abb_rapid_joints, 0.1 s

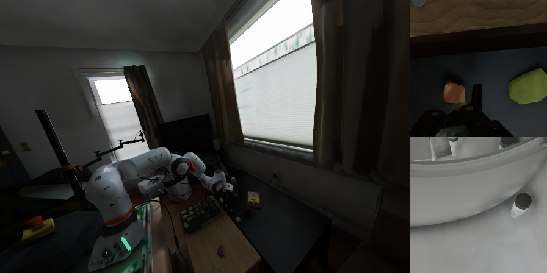R joints 13 86 1 -66 -4 157 22, 662 148 33, 8 -1 -100, 11 99 0, 60. Camera 255 -620 885, 37 90 -22, 89 -41 -18
MoveAbsJ [12.6,86.1,1.1,-66.1,-4.1,157.0,22.5], vmax, fine, tool0;
g_MoveTo 59.7;

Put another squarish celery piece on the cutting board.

MoveAbsJ [13.4,93.2,1.5,-55.1,-4.4,152.9,21.7], vmax, fine, tool0;
g_MoveTo 58.9;
